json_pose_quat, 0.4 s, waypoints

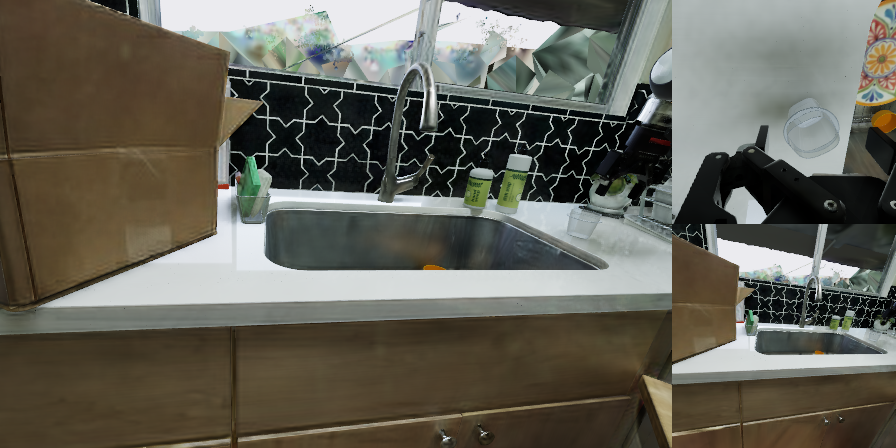R 480 265 365, 11 15 -98, -65 76 4, 88. Camera -517 424 489, 81 49 -32, 54 -83 10
{"arm": {"position": [0.480, 0.265, 0.365], "rotation": [0.075, -0.344, 0.934, 0.050], "gripper": 0.088}}

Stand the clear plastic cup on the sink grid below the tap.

{"arm": {"position": [0.497, 0.295, 0.365], "rotation": [0.064, -0.339, 0.938, 0.022]}}
